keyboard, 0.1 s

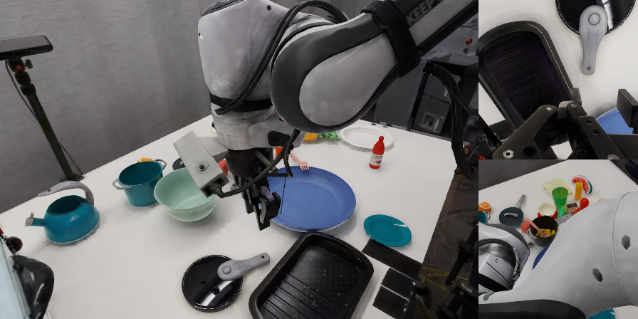R 14 362 377, 8 100 3, -42 0 91, 43. Camera 509, -3 54 84, 100 5 0

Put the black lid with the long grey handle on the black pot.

> a2 f3
